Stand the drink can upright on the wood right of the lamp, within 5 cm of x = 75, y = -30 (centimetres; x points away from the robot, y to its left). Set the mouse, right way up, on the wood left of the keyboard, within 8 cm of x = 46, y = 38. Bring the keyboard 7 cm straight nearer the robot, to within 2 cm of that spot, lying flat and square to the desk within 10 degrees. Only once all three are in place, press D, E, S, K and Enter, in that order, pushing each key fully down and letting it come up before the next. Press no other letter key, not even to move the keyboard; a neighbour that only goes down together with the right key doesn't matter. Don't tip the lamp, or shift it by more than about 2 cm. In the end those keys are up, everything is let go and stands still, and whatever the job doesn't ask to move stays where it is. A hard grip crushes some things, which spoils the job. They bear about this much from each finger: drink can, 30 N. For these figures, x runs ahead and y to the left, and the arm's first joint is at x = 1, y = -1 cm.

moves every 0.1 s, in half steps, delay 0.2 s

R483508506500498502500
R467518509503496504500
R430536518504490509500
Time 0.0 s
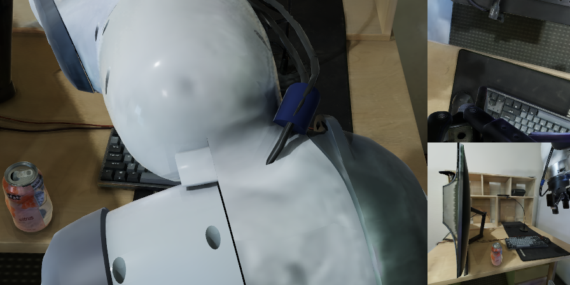C546 R501664419528596493405526485088e504583307

R399552525507486513500
R374566532507484515500
R360574535507482515500
R354578536508482517500
R353580539508482517500
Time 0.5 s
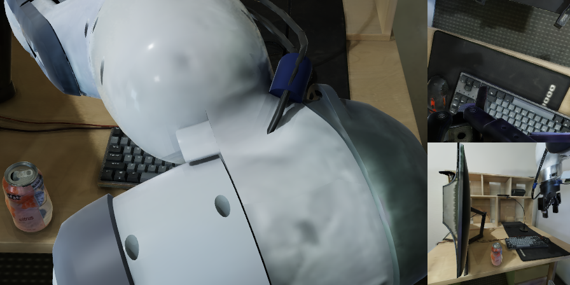C546 R484672423521598500405520476088e505580312

R351580539506484519500
R350580537506484519500
R348580537506484519500
R347580540504482520500
R341578541504482520500
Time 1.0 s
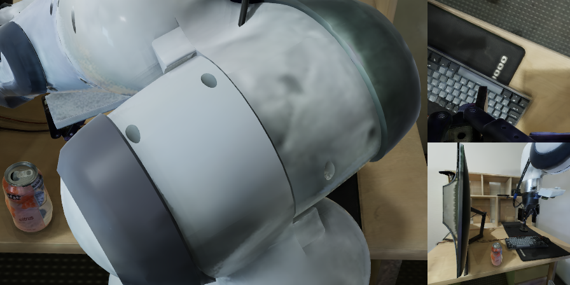C546 R458687430509599509407512465088e503574328

R337578544504482520500
R345574542502484518500
R353570541501484516500
R383556536501488514500
R407544534500492510500
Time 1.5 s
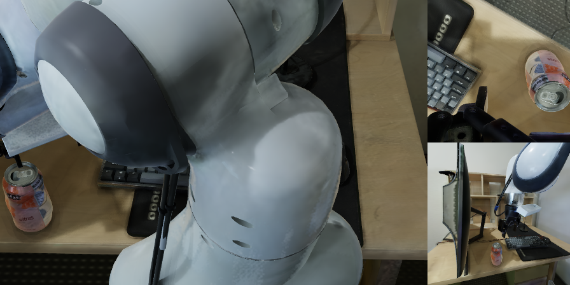C546 R432700436497599514412504453088e496571348

R443526528499496506500
R466512523
R481500518
R491496514
R492494512
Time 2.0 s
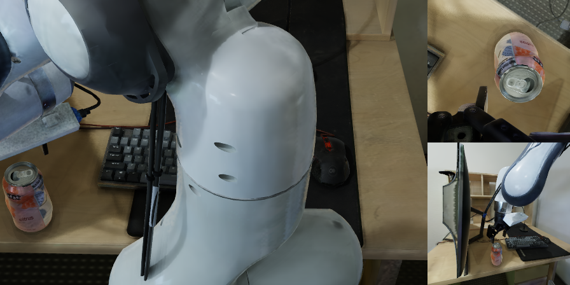C546 R421706439492599513414499450088e492572363

R494494511
R496496509
R497498507
hold
hold
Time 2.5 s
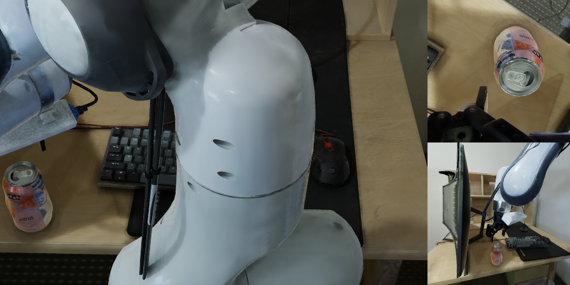C546 R421705440492599514413500450088e492572363

hold
hold
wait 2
R504518501
R505536505
R506562511
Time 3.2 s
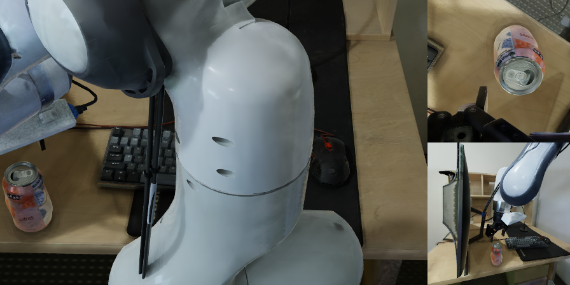C546 R420706440492599514413500450088e491573366

R503584514
R501592514
R497592513
R493580514
R488568513
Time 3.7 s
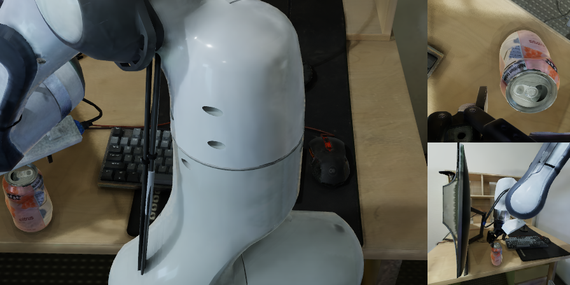C546 R422718442493599515413501450088e490575376

R486544509
R487524505
R488508502
R492500502
R494498499
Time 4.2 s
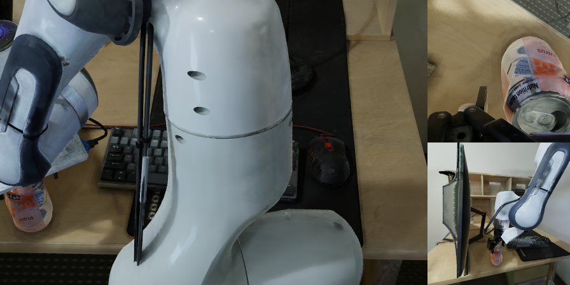C546 R421727444492599513413500450088e488580386

hold
hold
hold
hold
hold
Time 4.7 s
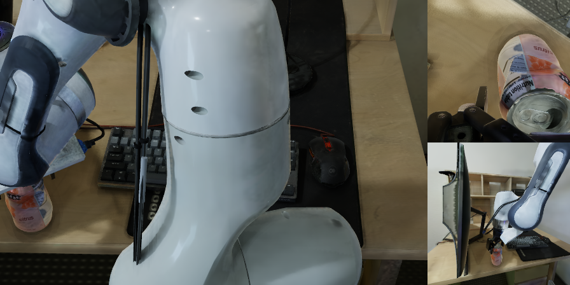C546 R420727444492599514413500450088e487580386

hold
hold
hold
R504498499502500500477
R504498499502500500477
R504500499500500500480
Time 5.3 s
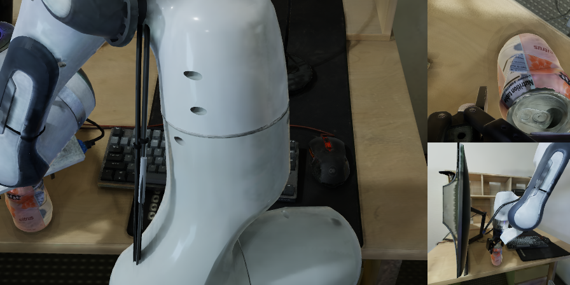C546 R420727444492599514413500450085e487580386

R504500497500500500490
R504500497
R504500497
R504500497
R504500497
R504500497
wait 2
R500482500
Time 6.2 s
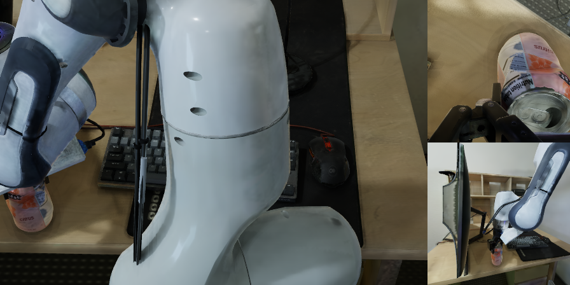C546 R420726444492599515413500450065e487579385

R500464500
R500432500
R502406500
R506406499
R510416498501496496500
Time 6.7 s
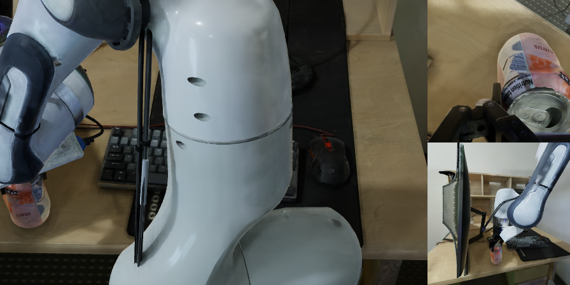C546 R419721444490598514412498452065e489578381

R511448494499496496500
R511474494499496496500
R511492494497496496500
R507500496495496497500
R504500497495496497500
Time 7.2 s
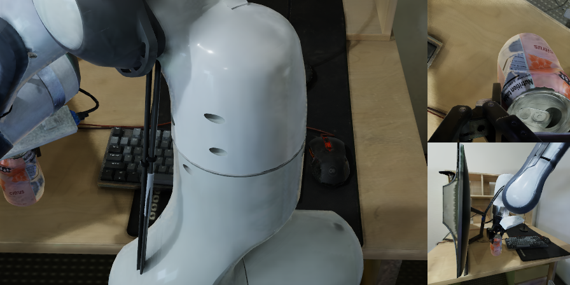C546 R420710444491598517412500452065e491574371

R502498498495494497500
hold
R496496503
R495494505
R495496505
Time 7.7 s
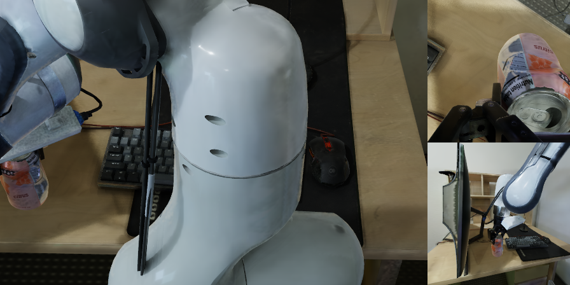C546 R421711443492599515413500450065e491573370

R495498503
hold
hold
hold
hold
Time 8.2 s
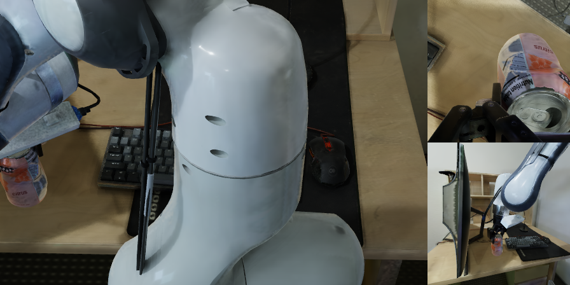C546 R421710444492599515414500450065e491573370

R516492509
R534482517
R575468538500504500500
R611456555502508500500
R648462565504514499500
R673472564504520499500
R684484560504524497500
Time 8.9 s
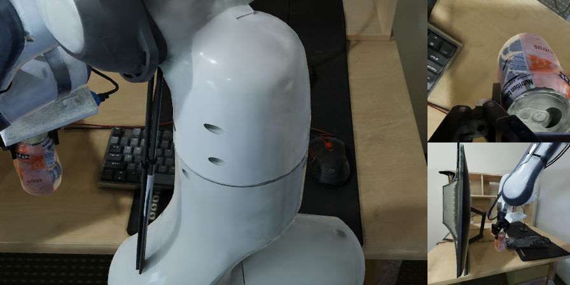C546 R432705451491599513412498453065e493572367

R687492555504526497500
R683496554504526497500
R679496555502528500500
R677498555502528500500
R675498558502528500500
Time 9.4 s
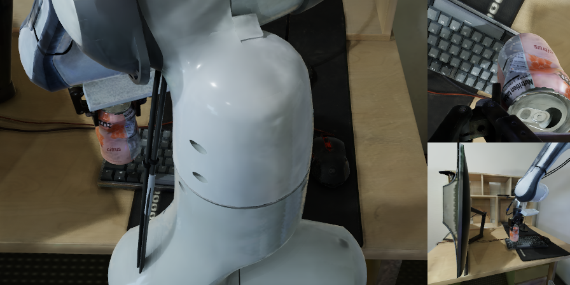C546 R465704465494599515405499468065e498571365

R674498560502528500500
R671498567502526500500
R668502572500526500500
R669508575498526500500
R670512581498526498500
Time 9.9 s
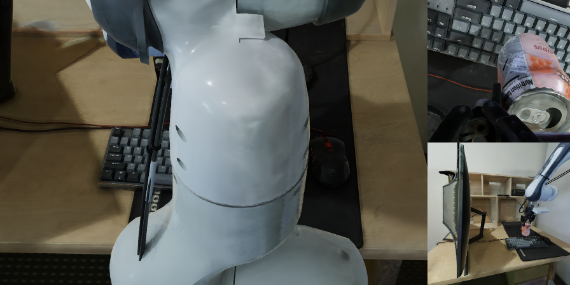C546 R498702475497598518401500486065e504572368

R671516585498526498500
R670520592498526498500
R671522595498526498500
R670526600497526496500
R670528604497526496500
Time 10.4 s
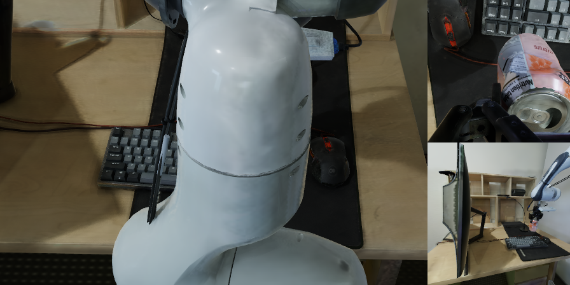C546 R529701489499598518400498505065e511575379

R666532613497528496500
R665536617497528496500
R659544628497530496500
R655548636497532496500
R648554643498534498500
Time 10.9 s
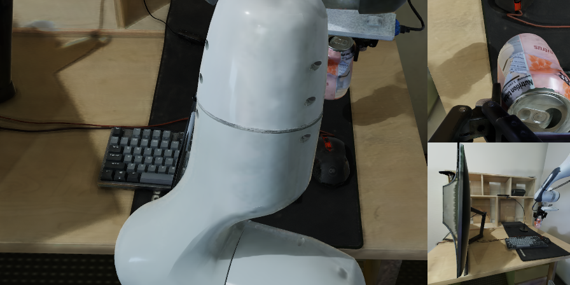C546 R559703506502598518402499521065e521585395

R645558648498534498500
R623584630498528498500
R601608612497524496500
R565616578497518496500
R540612553499512496500
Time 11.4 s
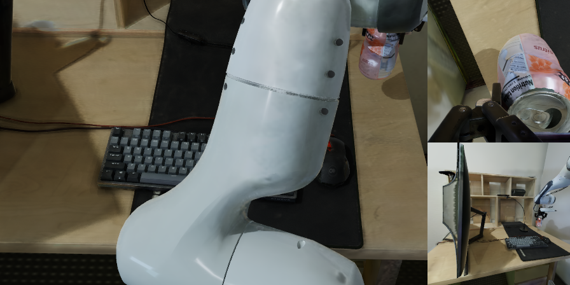C546 R582711525504599516407498536065e531603412

R521584534499508496500
R515556525501508496500
R515534521503508495500
R514526520503508495500
R513522516503506495500
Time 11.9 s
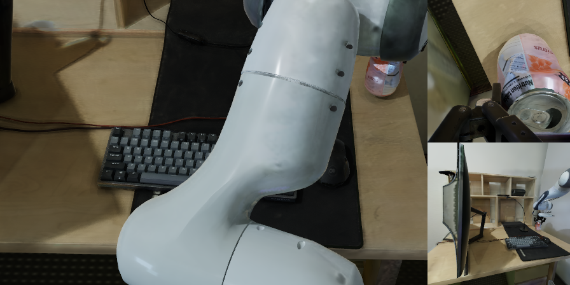C546 R585725530504599514408498538065e535617420

R513520514503506493500
R513518514503506493500
R513518512503506493500
R513516512503506493500
R513516512503506493500
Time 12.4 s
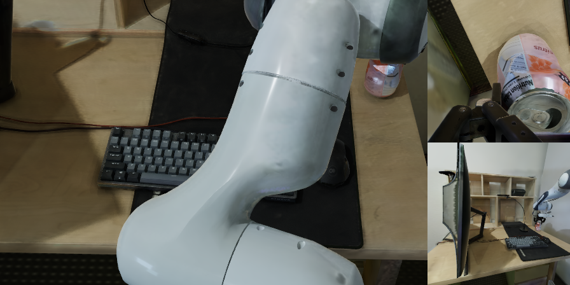C546 R585726531504599514408498538065e535618420

R510516510501506494500
R507512507501504496500
R507512503
R504512499
R504512497
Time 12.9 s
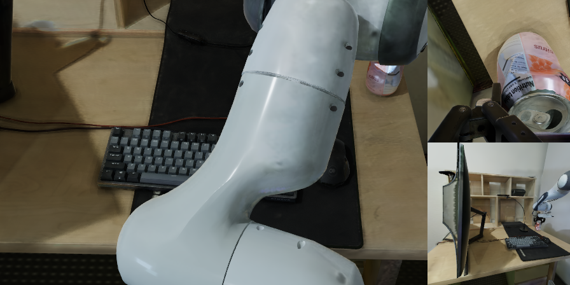C546 R586726533506599516409499541065e535619421

R503512495
R503512495
R501512496498500498523
R501512496498500498523
R501510496498500498520
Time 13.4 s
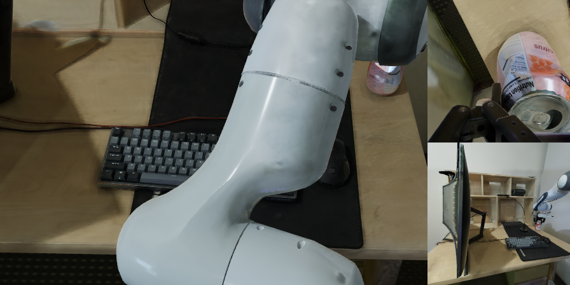C546 R586727533506599516409499541068e535620421

R500500500500498498510
R500490502
R500486502
R500486500
R499490496
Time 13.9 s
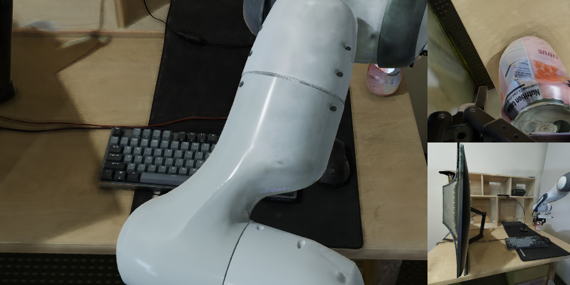C546 R587729533507599516409500541088e535621422

R499494494
R496496493
R496496493
R496496493
R493478485
R489460478
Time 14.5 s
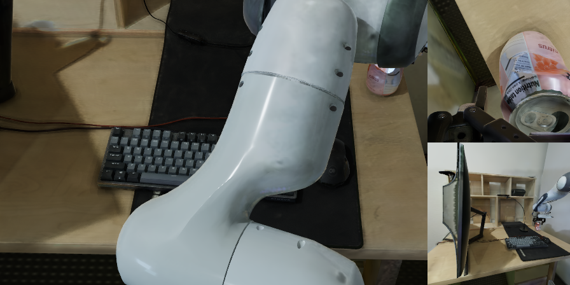C546 R587728533507598516409500541088e534620421

R478430453
R465404432494496501500
R439420390491486504500
R415446356487478505500
R395478330483468506500
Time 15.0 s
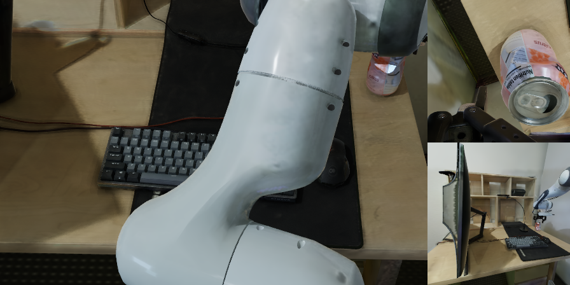C546 R585717529508598516408501540088e532611416

R385500318483464506500
R383506318487460505500
R383506320489460504500
R391504330491462504500
R398500341491464504500
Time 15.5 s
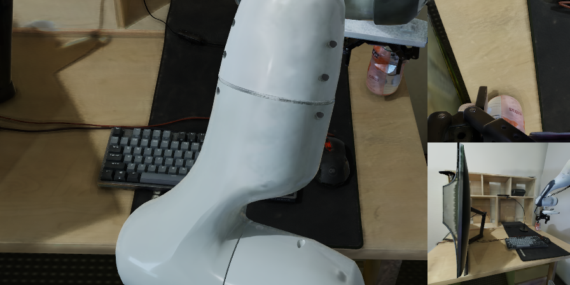C546 R568716501502600505403501523088e526592403

R419496376495470503500
R438494407498474502500
R462492445502482500500
R478494472504488499500
R488494490504490499500
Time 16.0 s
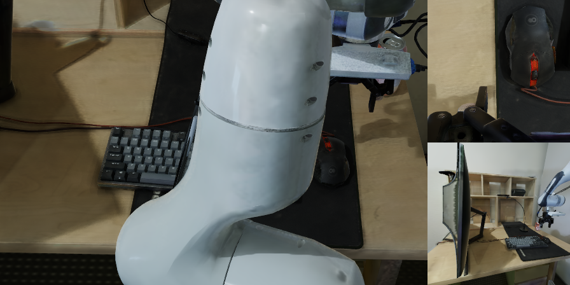C546 R555716479500600498400500508088e520582391

R492496500504492499500
R495498505504492499500
R495498505504494501500
R495498505504494501500
R496498503
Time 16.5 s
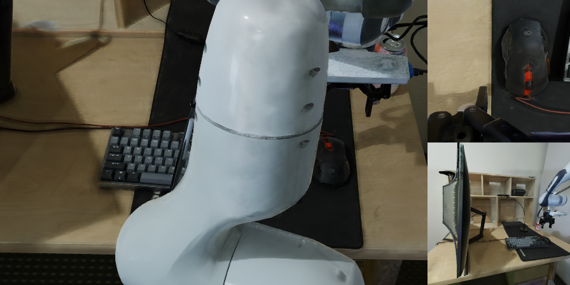C546 R554716477500600498400500506088e519580389

hold
hold
hold
hold
hold
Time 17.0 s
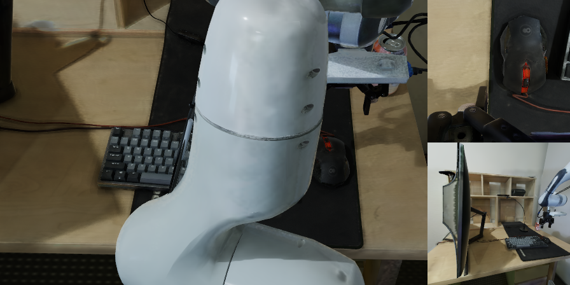C546 R553716477500600500400500503088e519580388

hold
hold
hold
hold
hold
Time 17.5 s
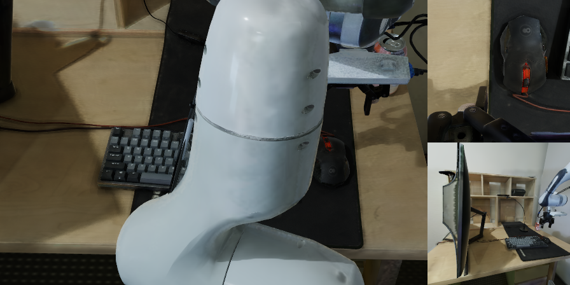C546 R553716477500600500400500504088e519580388

hold
R500518498500498500489
R498534498500496500489
R495566497500494500492
R495594497500492500500
R496606499498492500500
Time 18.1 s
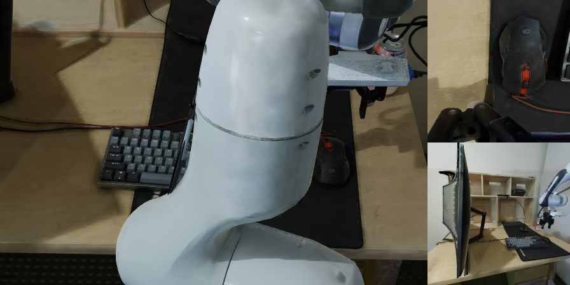C546 R553718477500600500400500502077e520581390

R498608502
R501598506
R504588509
R506574511
R507562515
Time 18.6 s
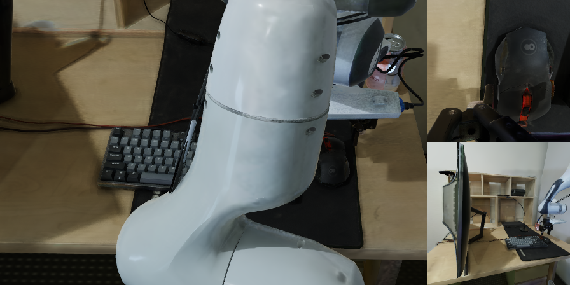C546 R551735475499600500400499499077e523586397

R508552517
R508548519
R508536519
R508528517
R508518517
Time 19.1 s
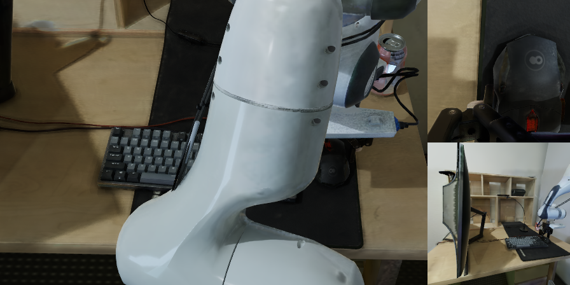C546 R551743474499600500400499499077e525590402

R508514517
R507512515
R507512515
R506512511
R504510507
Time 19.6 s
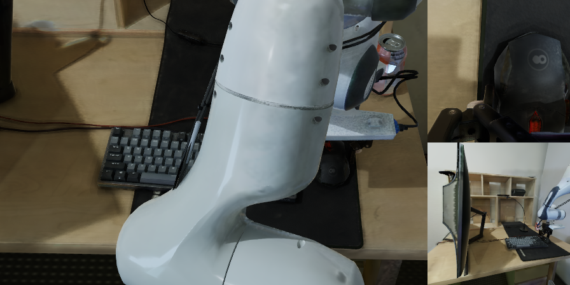C546 R552744475499600500400499499077e525592403

R503506504
hold
hold
R502496498
R499496496
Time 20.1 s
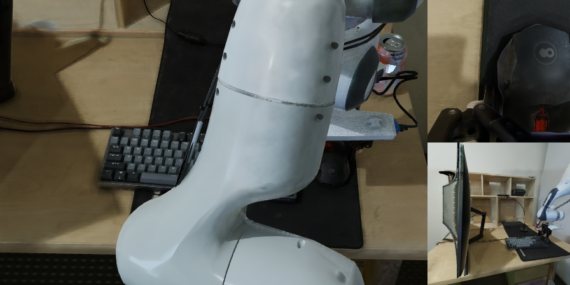C546 R552745477499600500400499499077e526593405

R499496496
R499496496
R499496496
R499496496
R499496496
R499496496
R499496496
R500496498
R500496498
R500496498
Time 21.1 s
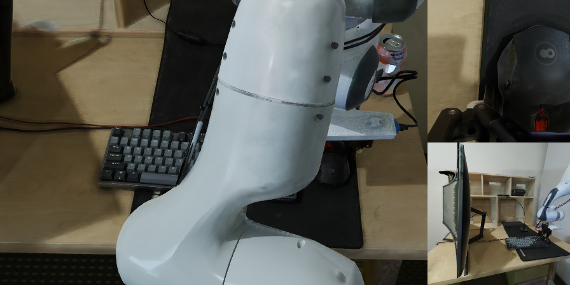C546 R552745477499600499400499498077e526593405

hold
hold
hold
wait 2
R499502496500500500463
R499502496500500500463
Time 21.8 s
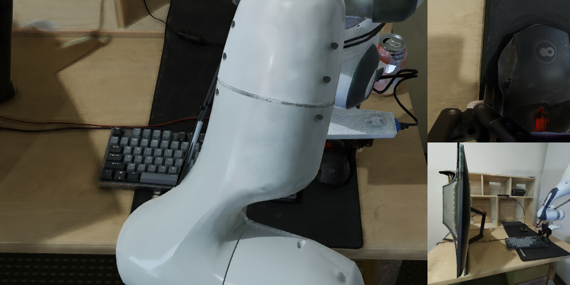C546 R552745477499600500400499498077e526593405

R500502498500500500466
R500500498502500500477
R500500498502500500479
R500500498502500500479
R500500500502500500479
